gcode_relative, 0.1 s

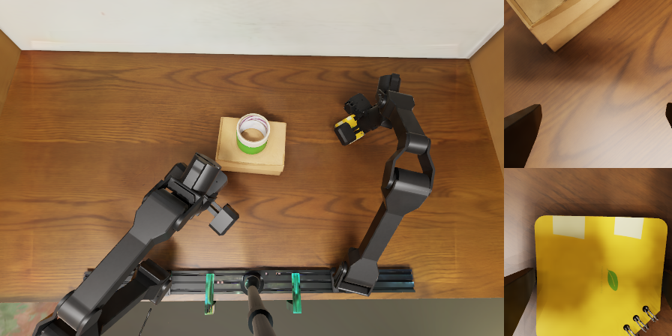R 462 -336 14, 21 14 -97, 52 -86 -1, 86. L 207 105 156, 34 -24 -91, -68 -73 -7, 86. Camera 23 38 895, 33 -5 -94, -2 -100 4

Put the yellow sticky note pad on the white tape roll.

T1 G91 G1 X0.0 Y0.0 Z0.0 A0.0 B0.0 C0.0 S45.1
